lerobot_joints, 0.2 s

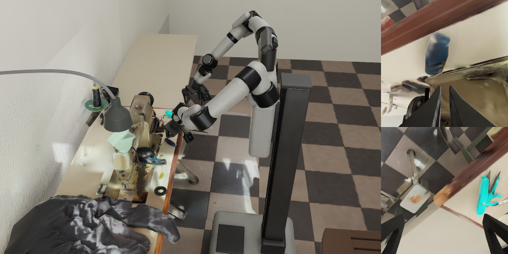R joints -86 71 -111 -104 -30 -3 -37, 343 -324 99, 24 -11 -97, 70 71 9, 89. L joints -58 29 -83 -100 -82 -24 -43, 423 -39 58, 43 -23 -87, 43 90 -2, 9. Camera 79 1577 1237, 12 -82 -56, -99 -14 0
{"right_j1.pos": -86.4, "right_j2.pos": 71.1, "right_j3.pos": -111.1, "right_j4.pos": -104.0, "right_j5.pos": -29.7, "right_j6.pos": -3.4, "right_j7.pos": -36.6, "right_grip.pos": 99, "left_j1.pos": -58.1, "left_j2.pos": 28.9, "left_j3.pos": -82.5, "left_j4.pos": -100.0, "left_j5.pos": -82.4, "left_j6.pos": -23.9, "left_j7.pos": -42.9, "left_grip.pos": 10}

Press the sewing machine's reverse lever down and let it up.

{"right_j1.pos": -86.4, "right_j2.pos": 71.1, "right_j3.pos": -111.1, "right_j4.pos": -104.0, "right_j5.pos": -29.7, "right_j6.pos": -3.4, "right_j7.pos": -36.6, "right_grip.pos": 99, "left_j1.pos": -59.8, "left_j2.pos": 29.7, "left_j3.pos": -78.9, "left_j4.pos": -100.9, "left_j5.pos": -73.3, "left_j6.pos": -23.0, "left_j7.pos": -51.2, "left_grip.pos": 0}
